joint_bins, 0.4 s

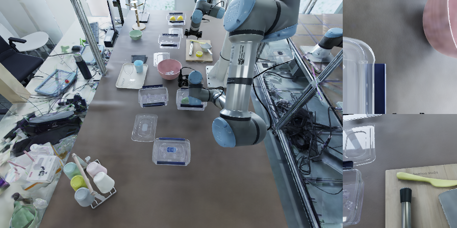R joints 16 -75 130 -132 92 172, 247 -353 140, 2 -51 -86, -99 10 -8, 88. L joints -21 -95 -104 -155 -110 -87, 263 179 93, -1 -62 -79, -1 -79 62, 32. Camera 368 1123 1015, 3 -59 -81, -100 -4 0

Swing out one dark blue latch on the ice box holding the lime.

128 128 128 128 128 128 255 128 128 127 129 128 128 94
